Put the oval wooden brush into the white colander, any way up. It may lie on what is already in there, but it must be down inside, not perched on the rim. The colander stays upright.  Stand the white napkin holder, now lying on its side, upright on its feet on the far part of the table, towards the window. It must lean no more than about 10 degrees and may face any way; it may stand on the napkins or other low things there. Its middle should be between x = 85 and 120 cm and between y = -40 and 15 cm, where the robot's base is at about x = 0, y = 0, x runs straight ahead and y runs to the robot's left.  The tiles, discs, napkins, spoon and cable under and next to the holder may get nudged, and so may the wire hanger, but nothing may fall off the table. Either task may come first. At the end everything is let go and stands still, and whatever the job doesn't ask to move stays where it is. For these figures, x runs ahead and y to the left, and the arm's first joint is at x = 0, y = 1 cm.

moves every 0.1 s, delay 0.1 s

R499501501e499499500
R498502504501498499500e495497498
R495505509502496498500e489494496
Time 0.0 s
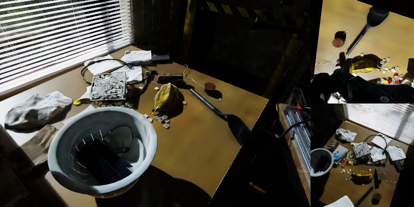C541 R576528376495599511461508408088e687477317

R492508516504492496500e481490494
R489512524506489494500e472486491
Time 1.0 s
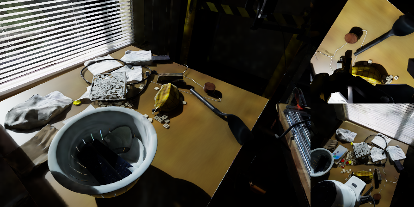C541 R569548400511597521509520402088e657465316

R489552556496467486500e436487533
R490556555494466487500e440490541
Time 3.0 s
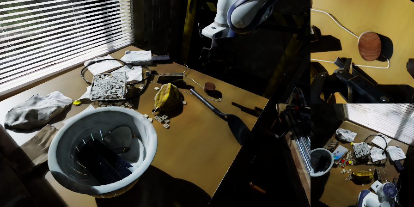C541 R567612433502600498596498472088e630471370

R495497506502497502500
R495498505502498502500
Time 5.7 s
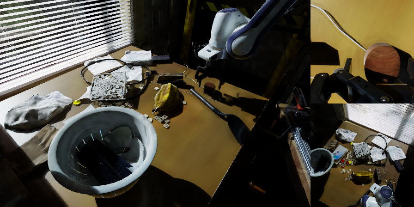C541 R565634434500600500598500481088e627484387

R502498499
R502498499
R502499499
hold
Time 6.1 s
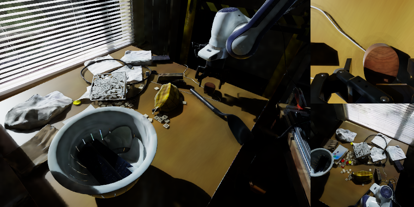C541 R565634435501600500598499481088e627483387

hold
hold
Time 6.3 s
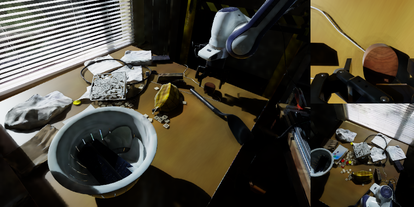C541 R566634434501600500598499481088e627483387

hold
R500500499500500500460
R500500499500500500460
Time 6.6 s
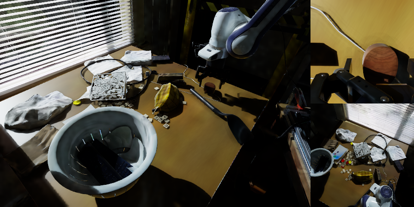C541 R566634434501600500598499481080e627483387

R500500499500500500460
R500500499500500501460
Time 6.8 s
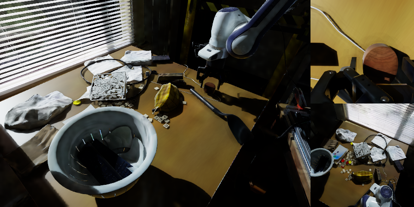C541 R566634434501600500598499481064e627483387

R500500499500500501460
R500500499500500501460
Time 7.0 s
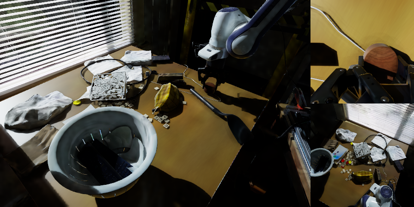C541 R566634434501600500598499481052e627483387

R500500499500500501460
R500500499500500501460
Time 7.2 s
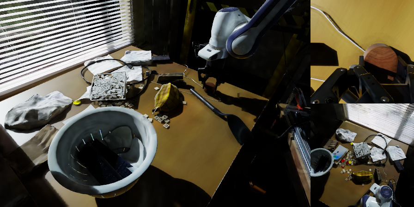C541 R566634434501600500598499481052e627483387

R500500499500500501460
hold
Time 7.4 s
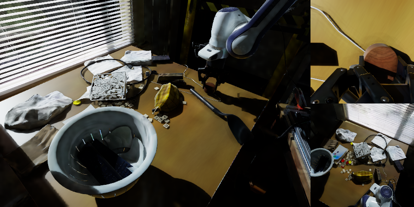C541 R566634434501600500598499481052e627483387

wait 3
R498482499
R497463499
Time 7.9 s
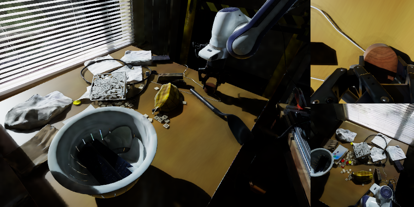C541 R565632434499600500598501481052e628482386

R491445491500505500490
R487433483500508498490
